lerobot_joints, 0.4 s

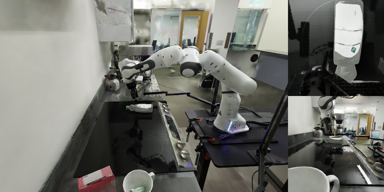R joints 2 55 -37 -66 24 97 -28, 631 -256 108, -30 3 -95, 9 100 1, 89. Camera 621 831 649, -4 -91 -42, -100 5 0
{"j1.pos": 2.0, "j2.pos": 55.2, "j3.pos": -37.0, "j4.pos": -66.3, "j5.pos": 24.2, "j6.pos": 97.0, "j7.pos": -28.3, "grip.pos": 100}

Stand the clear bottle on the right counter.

{"j1.pos": 2.2, "j2.pos": 57.1, "j3.pos": -35.2, "j4.pos": -71.9, "j5.pos": 25.2, "j6.pos": 104.2, "j7.pos": -28.0, "grip.pos": 100}
